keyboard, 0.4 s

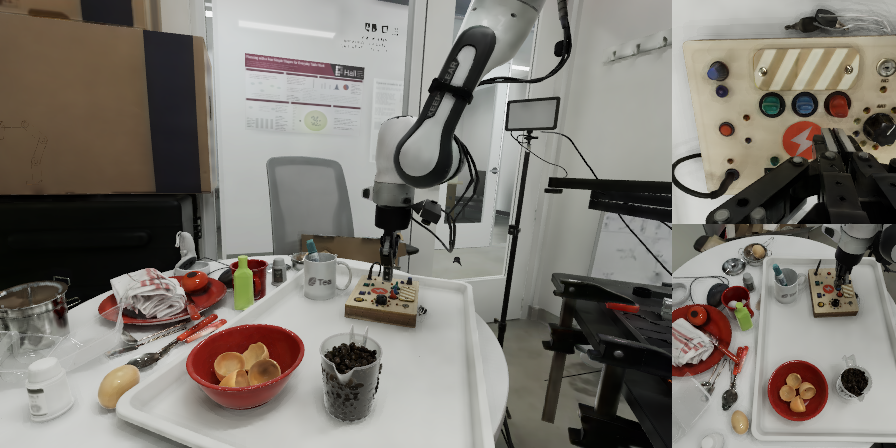R 123 255 703, -1 100 2, -31 2 -95, 0. Camera 336, 0 19 98, 100 -2 0

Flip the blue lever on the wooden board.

> d26 f16 w6
